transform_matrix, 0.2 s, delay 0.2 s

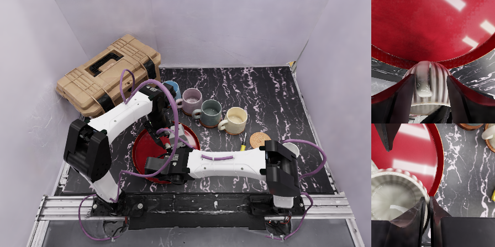R 169 33 132, 79 -8 -61, 12 -95 27, 7. L 224 113 121, -7 -6 -100, 58 -82 1, 42. Camera -126 22 852, 51 2 -86, 0 -100 -3
right matrix: 0.607 0.121 0.786 0.169 0.290 -0.954 -0.076 0.033 0.740 0.274 -0.614 0.132; gripper: 0.007
left matrix: 0.814 0.577 -0.066 0.224 0.575 -0.816 -0.058 0.113 -0.088 0.009 -0.996 0.121; gripper: 0.042

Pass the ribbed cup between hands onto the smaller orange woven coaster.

right matrix: 0.594 0.101 0.798 0.176 0.277 -0.957 -0.085 0.026 0.755 0.272 -0.597 0.135; gripper: 0.000
left matrix: 0.818 0.573 -0.044 0.238 0.572 -0.820 -0.029 0.123 -0.053 -0.001 -0.999 0.167
